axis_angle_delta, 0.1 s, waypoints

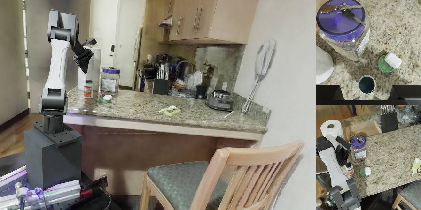R 325 326 160, 60 -20 -78, -30 -95 1, 25. Camera -302 -637 351, 79 54 -29, 60 -79 15

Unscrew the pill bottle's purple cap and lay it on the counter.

position: 0.2 0.1 -0.7; rotation: -0.05 -0.54 -0.84 0.4; gripper: 2.7
